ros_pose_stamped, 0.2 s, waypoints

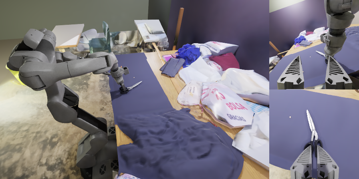R 460 159 28, 26 8 -96, 30 -95 0, 22. L 359 260 191, 92 0 -39, -13 -95 -29, 119. Camera 380 -853 938, 12 73 -67, 99 -17 0
right_pose: {position: {x: 0.4595, y: 0.1594, z: 0.0279}, orientation: {x: -0.979, y: -0.152, z: -0.135, w: 0.020}}
right_gripper: {position: 0.0218}
left_pose: {position: {x: 0.3588, y: 0.2602, z: 0.1914}, orientation: {x: -0.822, y: 0.135, z: -0.547, w: 0.088}}
left_gripper: {position: 0.1191}

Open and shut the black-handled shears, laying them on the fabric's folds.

right_pose: {position: {x: 0.4680, y: 0.1322, z: 0.0602}, orientation: {x: -0.980, y: -0.145, z: -0.135, w: 0.020}}
right_gripper: {position: 0.0000}
